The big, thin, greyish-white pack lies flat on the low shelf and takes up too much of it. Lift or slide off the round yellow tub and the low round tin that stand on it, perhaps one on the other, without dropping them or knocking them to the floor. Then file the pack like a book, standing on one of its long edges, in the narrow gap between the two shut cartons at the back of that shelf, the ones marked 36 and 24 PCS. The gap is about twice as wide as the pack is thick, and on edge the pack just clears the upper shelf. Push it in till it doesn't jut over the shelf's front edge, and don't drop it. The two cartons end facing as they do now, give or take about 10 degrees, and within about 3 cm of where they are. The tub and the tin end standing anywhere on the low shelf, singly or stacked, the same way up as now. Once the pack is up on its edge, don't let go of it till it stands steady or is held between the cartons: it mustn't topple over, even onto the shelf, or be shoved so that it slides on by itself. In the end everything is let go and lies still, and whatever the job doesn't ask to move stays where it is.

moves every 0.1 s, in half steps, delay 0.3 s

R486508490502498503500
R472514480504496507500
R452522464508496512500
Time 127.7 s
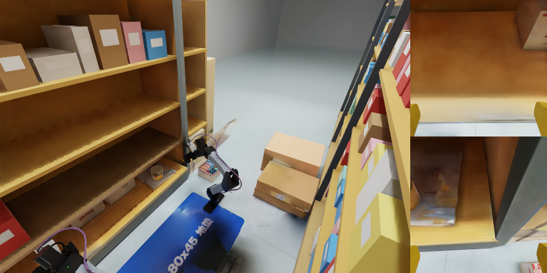C532 R468728540433557548558501581093 L339726357430555546555500584093

R443514461514498517500
R444502470517502522500
R444496480518508527500
R440494482519510528500
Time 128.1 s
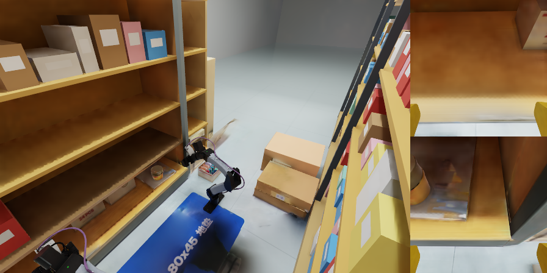C532 R462735534430558541552503585093 L339726357430555546555500584093

R435494478518510531500
R435490478518510531500
R435488481518510534500
R433488482516510535500
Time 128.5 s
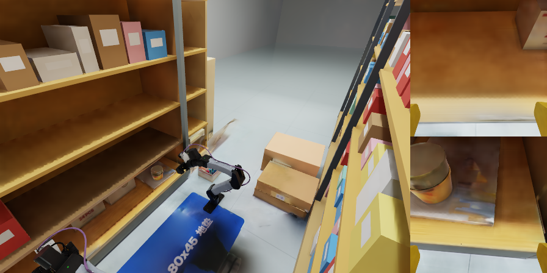C532 R452742525425553539547501589093 L339726357430555546555500584093

R452480496513512530500
R456480498512512528500
R459478496509510528500
R458480487509506528500
